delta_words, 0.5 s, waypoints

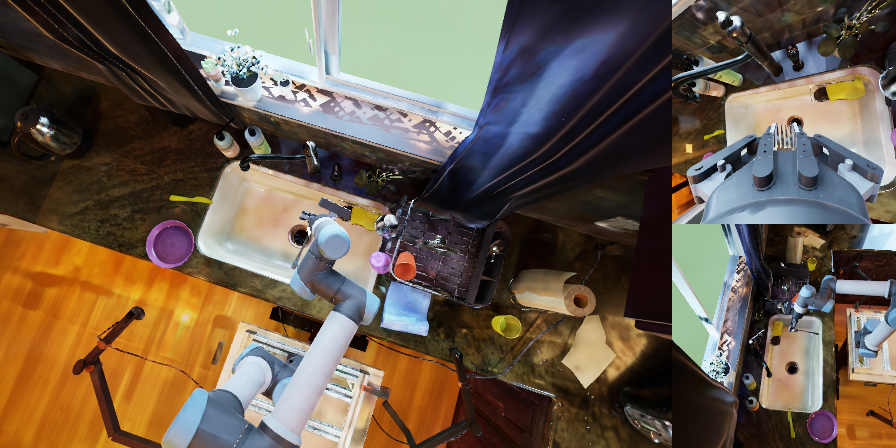R -64 1026 180, -21 91 36, 87 34 -36, 23. Camera 1271, 0 99 16, 100 0 0

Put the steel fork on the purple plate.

R left 151 down 48 away 61 tipnear 10 tipright 2 close 23
